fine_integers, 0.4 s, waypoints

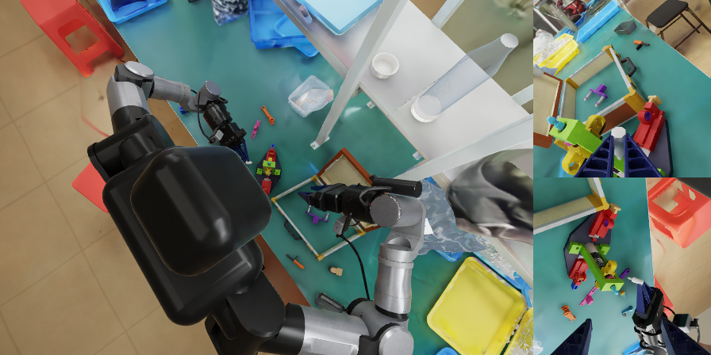R 295 -72 282, -32 52 -79, -87 16 46, 54. L 214 165 135, -6 -98 -19, -79 16 -59, 10. Camera 118 -109 1044, 13 19 -97, 81 -58 0
29521,-7180,28170,-17368,23578,9888,5426,21420,16461,13500,8630,-18614,14872,977

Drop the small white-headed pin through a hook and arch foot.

29517,-7177,28162,-17355,23586,9878,5407,24176,14151,8485,14382,-13993,13855,0
